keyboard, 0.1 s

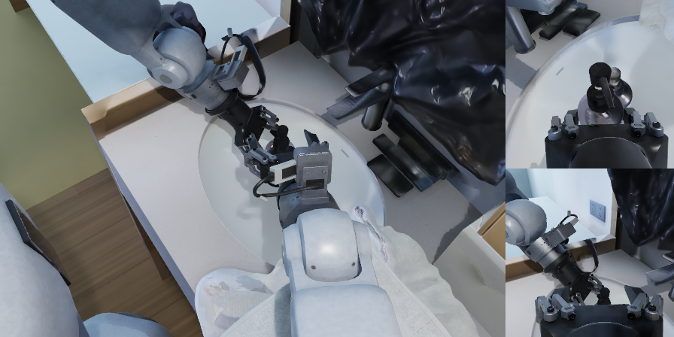R 44 662 473, -12 46 88, 99 0 13, 84. L 61 832 539, 64 73 -23, -36 3 -93, 60. Camera 821, 0 85 53, 100 0 0

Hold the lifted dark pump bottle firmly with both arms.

R> a1 s1 q1 L> a2 r7 w1 x41
